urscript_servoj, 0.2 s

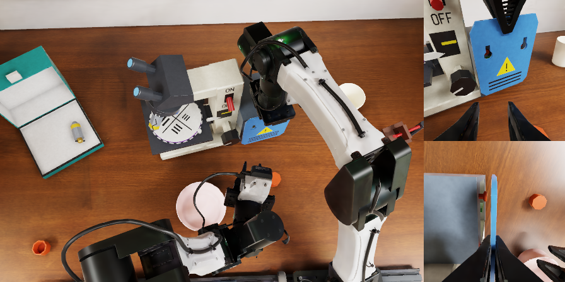R joints 24 119 114 -88 5 100, 363 -107 171, 0 -8 -100, -97 -23 2, 4. L joints -71 105 36 44 -58 -19, 256 -65 122, 95 -19 -24, -20 -98 -2, 30. Camera 24 44 888, 37 -3 -93, -4 -100 1
servoj([0.4130, 2.0833, 1.9925, -1.5325, 0.0802, 1.7540]) # right
rq_move(244) # right
servoj([-1.2323, 1.8291, 0.6306, 0.7712, -1.0114, -0.3279]) # left
rq_move(172) # left

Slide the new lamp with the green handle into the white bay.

servoj([0.4116, 2.0818, 1.9977, -1.5321, 0.0795, 1.7605]) # right
rq_move(255) # right
